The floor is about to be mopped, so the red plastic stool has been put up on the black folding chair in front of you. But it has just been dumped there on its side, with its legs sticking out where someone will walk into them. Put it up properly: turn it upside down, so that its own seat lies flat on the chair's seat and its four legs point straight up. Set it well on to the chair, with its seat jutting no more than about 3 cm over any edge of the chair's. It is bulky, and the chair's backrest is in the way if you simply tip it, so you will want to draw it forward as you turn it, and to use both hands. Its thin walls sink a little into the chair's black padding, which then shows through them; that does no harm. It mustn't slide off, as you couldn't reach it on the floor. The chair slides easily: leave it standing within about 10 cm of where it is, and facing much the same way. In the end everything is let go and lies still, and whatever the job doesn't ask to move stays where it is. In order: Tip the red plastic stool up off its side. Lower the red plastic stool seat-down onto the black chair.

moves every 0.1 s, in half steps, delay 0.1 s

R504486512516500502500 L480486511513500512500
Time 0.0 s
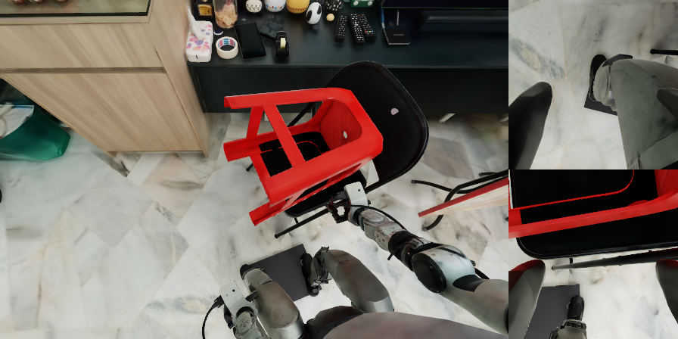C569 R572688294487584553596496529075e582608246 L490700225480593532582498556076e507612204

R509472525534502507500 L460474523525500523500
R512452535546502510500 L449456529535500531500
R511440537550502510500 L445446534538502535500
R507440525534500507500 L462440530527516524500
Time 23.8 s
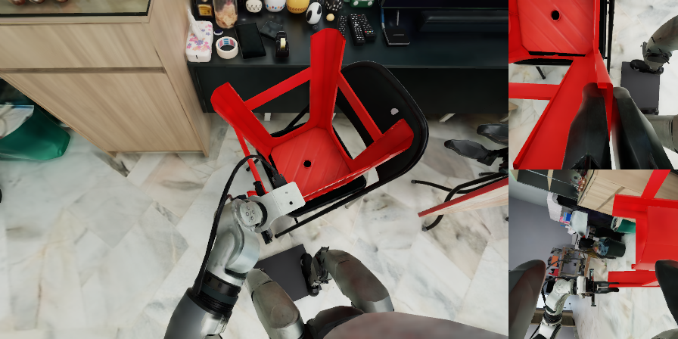C569 R588587299411513544524595521075e622586243 L516631278547584528539508408006e481589222

L521486511498498506495
L523486512498498506495
L523486514498498506495
L523488514
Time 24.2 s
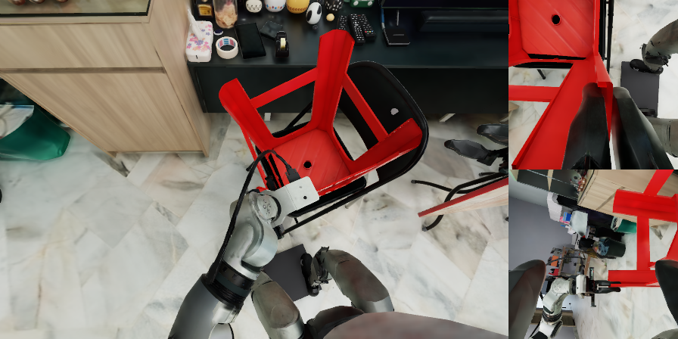C569 R588587299411513544524595521075e622586243 L521629280545585527538509408006e484588226

L523488514498498506495
L522488515496498505495
L518488514496498505495
L518490514498496506495
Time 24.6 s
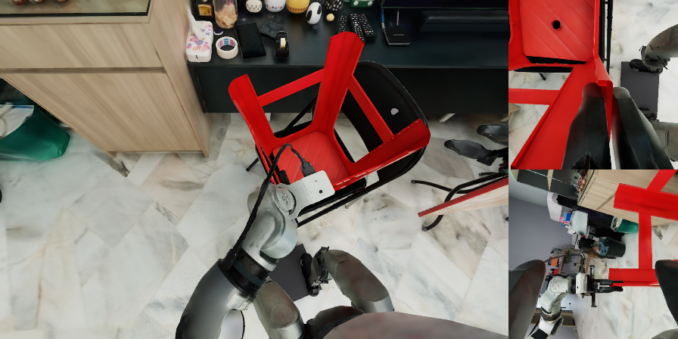C569 R588587299411513544524595521075e622586243 L527628282543587525537508407006e487588231

L518490514498496506495
L519490517498496506495
L518492518498494506495
L518492518498494506495
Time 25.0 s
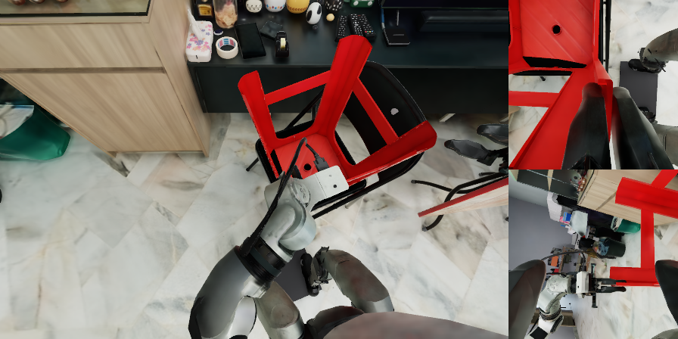C569 R588587299411513544524595521075e622586243 L532627284541588524536508407006e492587235

L517492518498494506495
L512492518498494506495
L510492517500494504495
L507492516500494504495
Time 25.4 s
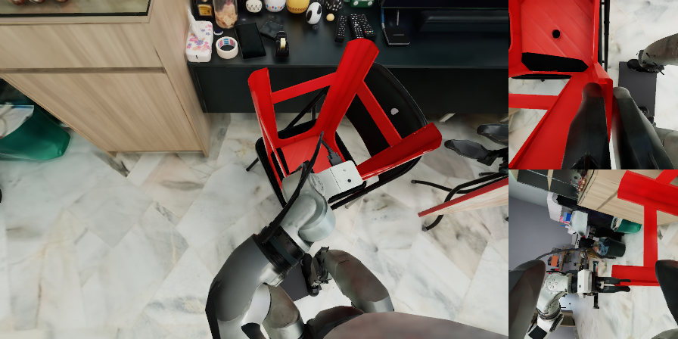C569 R588587299411513544524595521075e622586243 L537626285539589522535508407006e496586239

L505492515500494504495
L505492515500494504495
L502492516500494504495
L502492516500494504495
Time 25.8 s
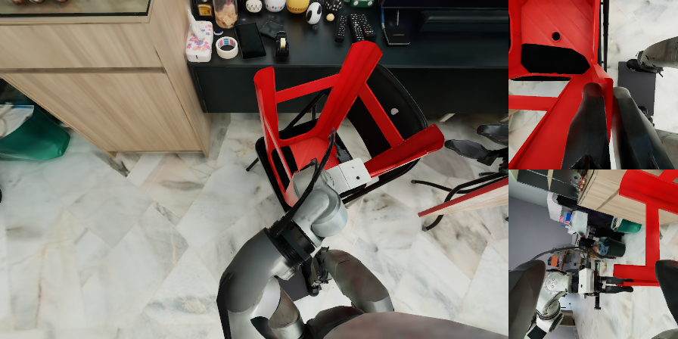C569 R588587299411513544524595521075e622586243 L540626286538590521535507407006e499585241

L500492515501494503494
L498492514501494503494
L498492516501494503494
L498492516501494503494
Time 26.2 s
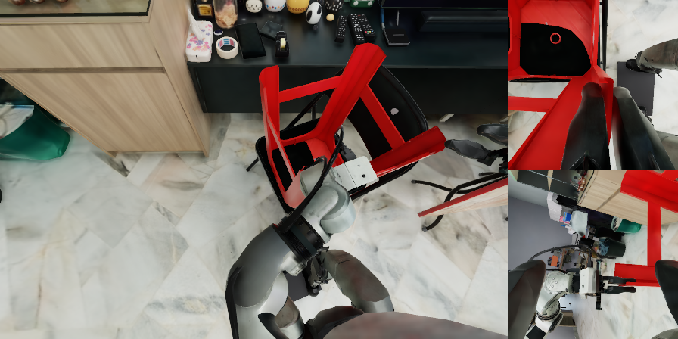C569 R588587299411513544524595521075e622586243 L543626287537591520535507406006e502584242

L496492516503494503494
L493490517503494503494
L494492515503494503494
L494492515503494503494
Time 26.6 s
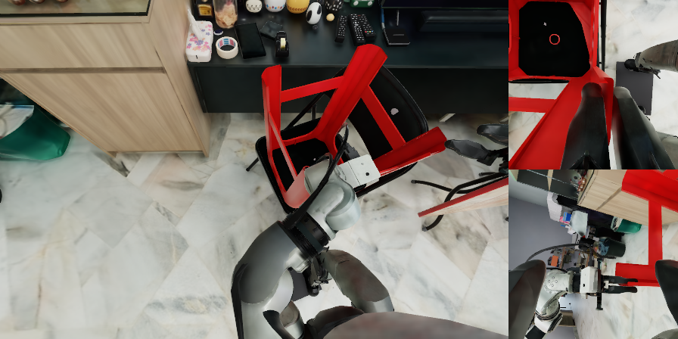C569 R588587299411513544524595521075e622586243 L544626287537591519535506406006e503584243

L494492515503494503494
L496492516503494503494
L496492516503494503494
L494494515503494503494
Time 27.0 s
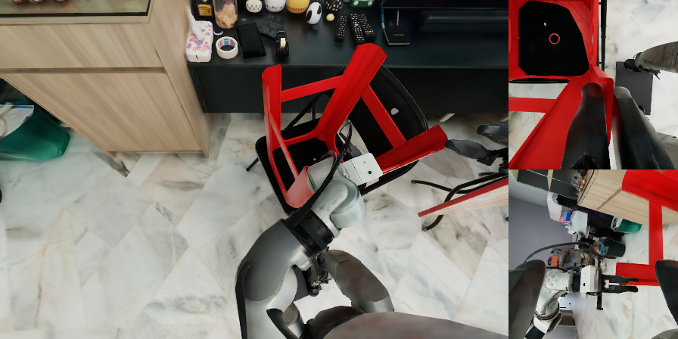C569 R588587299411513544524595521075e622586243 L545626288537591519535506407006e504583244

L494494515503496503494
L494494515505496504494
L497494514505496504494
L497494514505496504494
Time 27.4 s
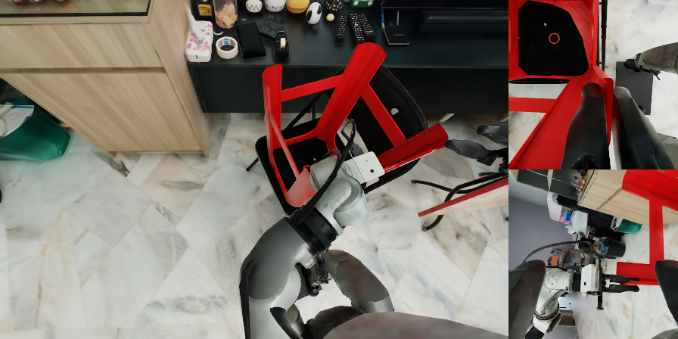C569 R588587299411513544524595521075e622586243 L546626288536591519535506407006e506583244

L494494515503494503494
L492492514503494503494
L490492513503494503494
L491492511503496503494
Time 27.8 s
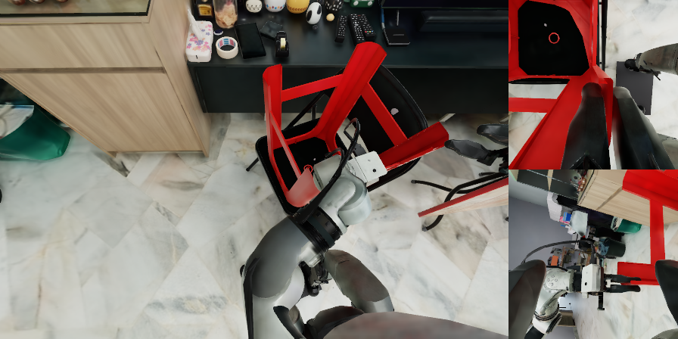C569 R588587299411513544524595521075e622586243 L547626289536591519535506407006e506583245

L491492511503496503494
L489494511503496503494
L492494510
L493496508
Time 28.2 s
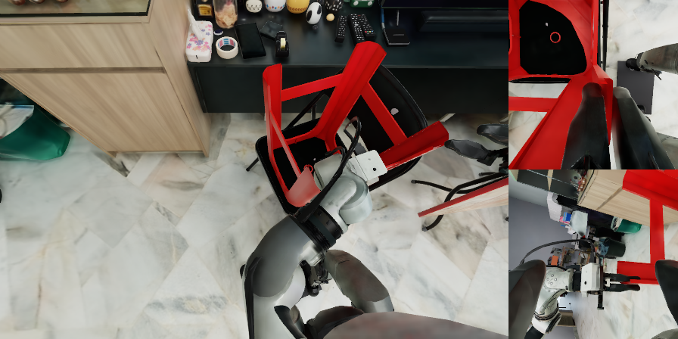C569 R588587299411513544524595521075e622586243 L546626289535592520535507407006e507582245

L493496506
L496498505
L496498505
L496498505
L497498503
L497498503
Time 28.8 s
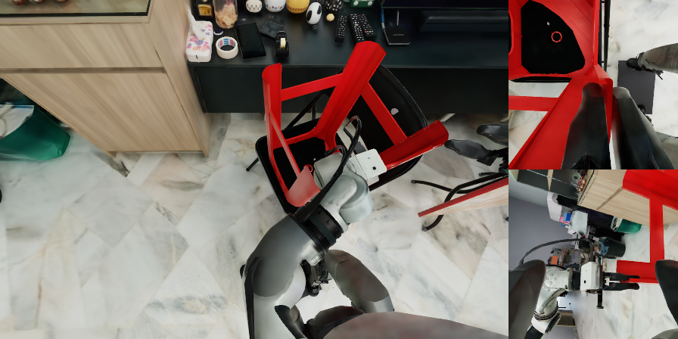C569 R588587299411513544524595521075e622586243 L546625290534592520536507407006e507582245

L497498503
hold
L499504502502498501522
L501508503502498501522
L506506502503502499516
L514506493497506497500
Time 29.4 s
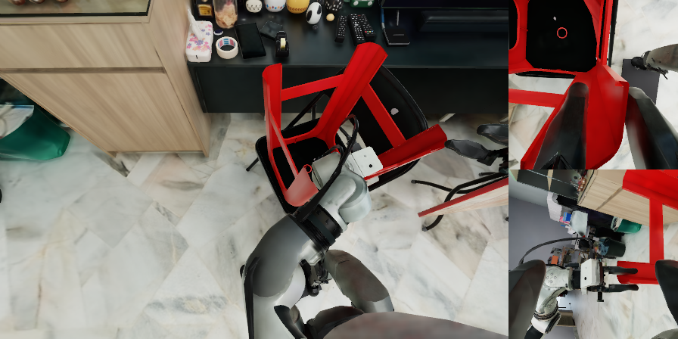C569 R588587299411513544524595521075e622586243 L544626291532592523540509409026e506582245

L518472492502508484500
L520438493508510471500
L511412485515512459507
L496406477515512454507
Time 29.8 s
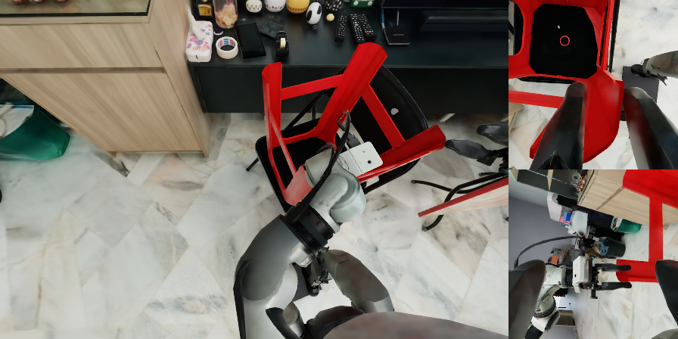C569 R588587299411513544524595521075e622586243 L542617292541587528541510409030e500582243

L479412466515514452500
L475418462516518450500
L493446469512516466500
L515468480508516480500
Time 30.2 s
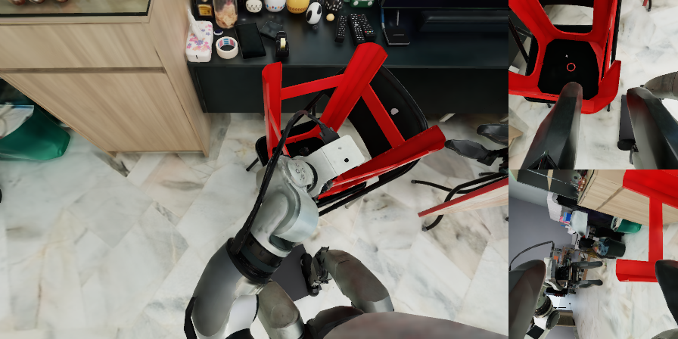C569 R588587299411513544524595521075e622586243 L533605289560572535542509410033e490583236

L523488486502512490500
L521498487499510493500
L519502486498508495500
L516502487498508495500
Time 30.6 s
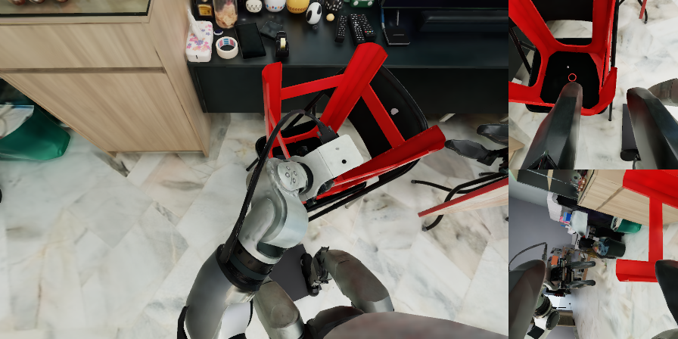C569 R588587299411513544524595521075e622586243 L535603288562570535540509409033e488584235

L513502488497508497500
L509500493499506497500
L505502498
hold
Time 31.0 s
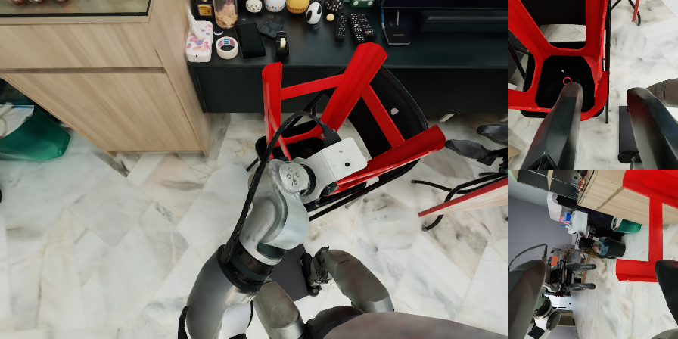C569 R588587299411513544524595521075e622586243 L536603287565569532537508408033e489584235

hold
hold
hold
hold
